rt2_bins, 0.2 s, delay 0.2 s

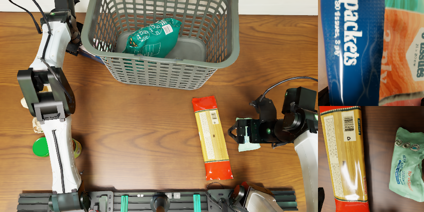R 205 -272 119, 19 21 -96, 4 -98 -20, 107. L 593 323 35, 37 16 -91, 87 -40 29, 71. Camera 61 29 788, 33 -4 -94, -2 -100 3

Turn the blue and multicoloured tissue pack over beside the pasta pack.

0 128 128 128 128 128 128 0 124 132 135 128 128 128 184
